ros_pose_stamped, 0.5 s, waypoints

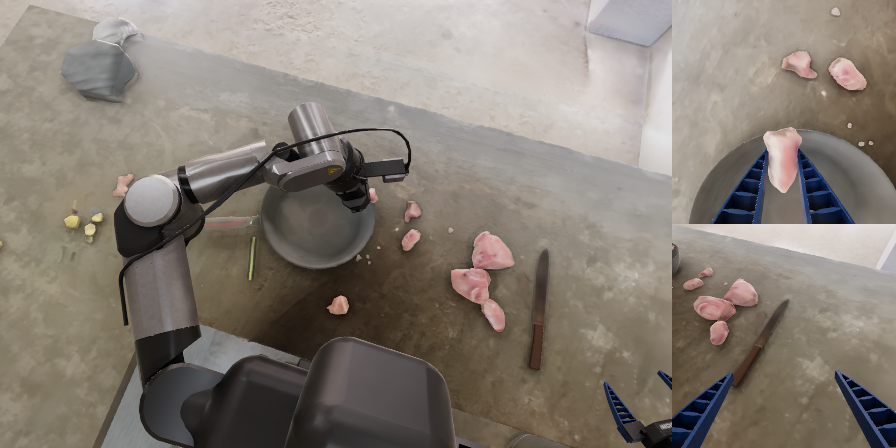R 237 -513 159, 70 38 -60, 47 -88 -1, 101. L 465 63 89, 17 -34 -93, -91 -43 -1, 27. Camera 135 25 931, 28 9 -96, 30 -95 0
right_pose: {position: {x: 0.2366, y: -0.5131, z: 0.1591}, orientation: {x: -0.868, y: -0.217, z: -0.432, w: 0.112}}
right_gripper: {position: 0.1010}
left_pose: {position: {x: 0.4652, y: 0.0627, z: 0.0887}, orientation: {x: 0.828, y: -0.527, z: 0.164, w: 0.099}}
left_gripper: {position: 0.0269}

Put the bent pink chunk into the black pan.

right_gripper: {position: 0.1003}
left_pose: {position: {x: 0.4659, y: 0.1524, z: 0.0279}, orientation: {x: 0.830, y: -0.524, z: 0.163, w: 0.099}}
left_gripper: {position: 0.0159}
